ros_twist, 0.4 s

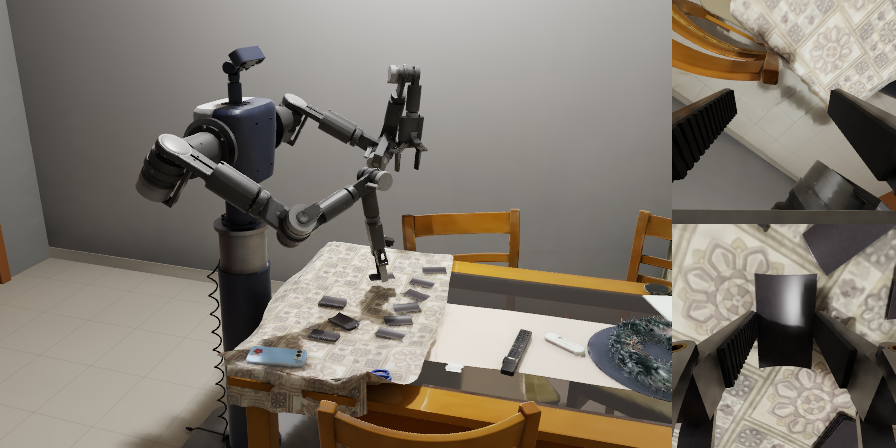R 479 34 53, 15 11 -98, 50 -86 -2, 47. L 462 382 309, -5 -1 -100, -67 -74 4, 75. Camera 950 -1673 869, -32 88 -34, 94 35 0

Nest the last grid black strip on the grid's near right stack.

right_twist: {linear: {x: -0.102, y: -0.113, z: 0.009}, angular: {x: 0.01, y: -0.01, z: -0.55}}
right_gripper: {position: 0.043}
left_twist: {linear: {x: 0.000, y: 0.000, z: 0.000}, angular: {x: 0.00, y: 0.00, z: 0.00}}
left_gripper: {position: 0.075}
